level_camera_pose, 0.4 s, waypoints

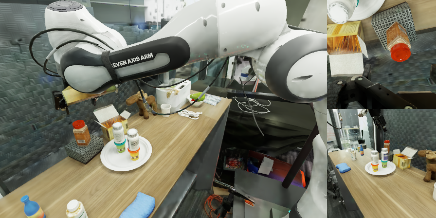R -296 289 511, -27 91 32, -75 1 -66, 82. Camera 530, 0 49 87, 100 0 0
R426572378473591532425501434082

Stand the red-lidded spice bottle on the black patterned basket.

R425572378473591532425501434083
